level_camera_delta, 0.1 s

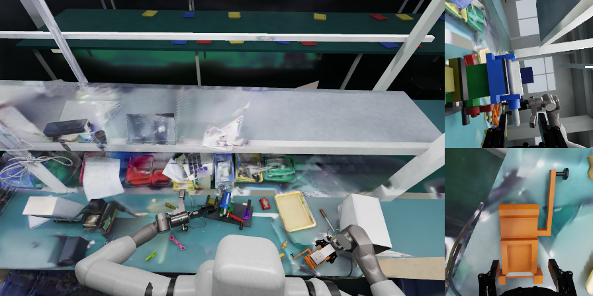R 507 1126 253, -4 100 -1, -44 0 90, 69. L -28 1007 428, 96 -1 29, 2 -99 -11, 44. Camera 1192, 1 77 63, 100 -1 0

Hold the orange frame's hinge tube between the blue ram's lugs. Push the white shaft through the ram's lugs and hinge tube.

R498501495500500499501 L501510492486499497499
